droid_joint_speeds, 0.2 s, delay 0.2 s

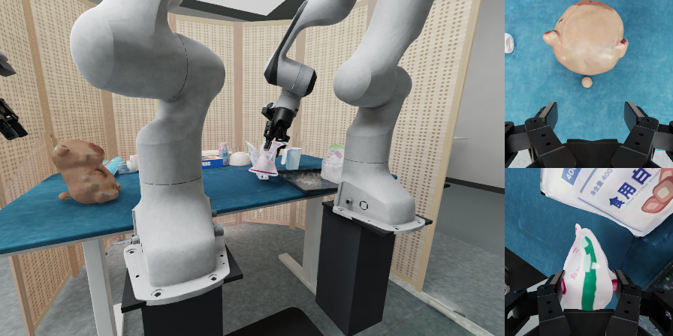R joints 13 -15 -5 -162 37 132 -90, 305 -125 130, -19 44 -88, 35 -80 -48, 51. L joints 35 7 19 -121 -20 108 101, 336 596 203, 6 -42 -90, -99 -14 0, 70. Camera -437 277 251, 89 -39 -22, -40 -92 1

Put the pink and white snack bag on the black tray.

[-0.15, 0.26, -0.20, 0.27, -0.38, -0.25, -0.52, 0.40, 0.00, 0.00, 0.00, 0.00, 0.00, 0.00, 0.00, 0.18]
